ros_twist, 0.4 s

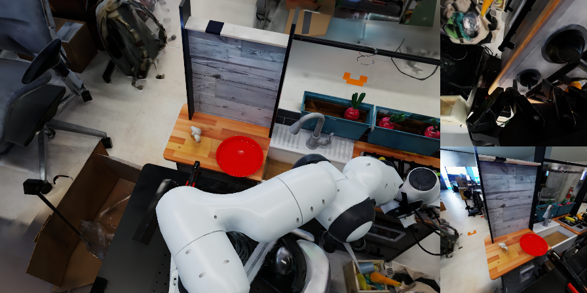R 513 -637 35, 28 -41 -87, 84 54 1, 52. Camera -185 -96 1265, 50 15 -85, 29 -96 0

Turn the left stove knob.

twist: {linear: {x: -0.001, y: -0.002, z: 0.000}, angular: {x: 0.00, y: 0.00, z: 0.00}}
gripper: {position: 0.000}
